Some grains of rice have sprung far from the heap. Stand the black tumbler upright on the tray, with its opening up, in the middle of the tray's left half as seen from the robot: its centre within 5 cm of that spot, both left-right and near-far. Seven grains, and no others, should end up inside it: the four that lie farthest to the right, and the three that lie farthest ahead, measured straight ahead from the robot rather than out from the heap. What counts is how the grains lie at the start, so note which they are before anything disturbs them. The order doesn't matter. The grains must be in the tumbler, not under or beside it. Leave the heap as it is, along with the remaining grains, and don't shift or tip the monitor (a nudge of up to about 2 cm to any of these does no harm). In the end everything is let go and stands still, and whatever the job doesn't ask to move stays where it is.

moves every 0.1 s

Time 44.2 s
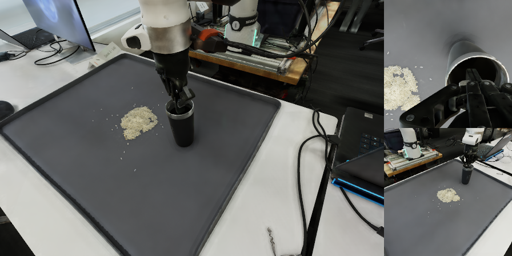C547 R485584346501600502554501416001e526456438

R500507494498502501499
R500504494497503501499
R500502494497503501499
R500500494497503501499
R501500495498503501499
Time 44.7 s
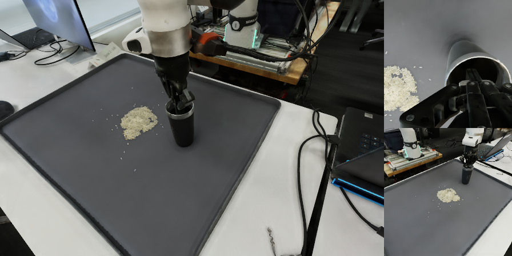C547 R485585345500600502554501416001e526456437

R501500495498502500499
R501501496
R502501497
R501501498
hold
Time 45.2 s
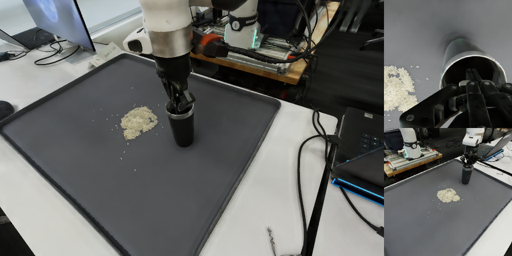C547 R485585344500600500553500415001e526456437

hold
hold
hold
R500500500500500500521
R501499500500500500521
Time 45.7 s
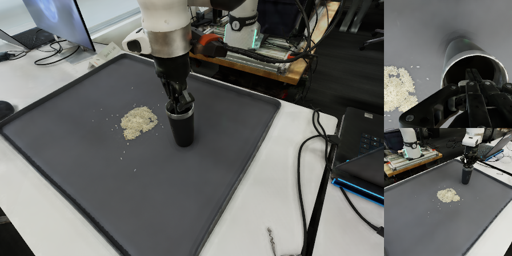C547 R485585344500600500552500415007e526456437

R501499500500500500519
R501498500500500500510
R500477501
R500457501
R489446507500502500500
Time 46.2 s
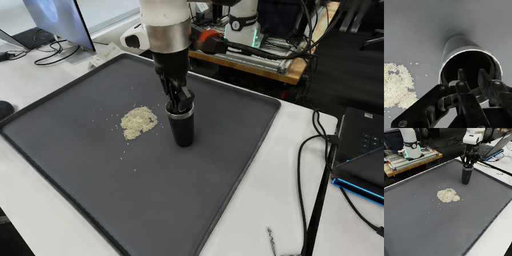C547 R484581343500600499552499415022e526455438

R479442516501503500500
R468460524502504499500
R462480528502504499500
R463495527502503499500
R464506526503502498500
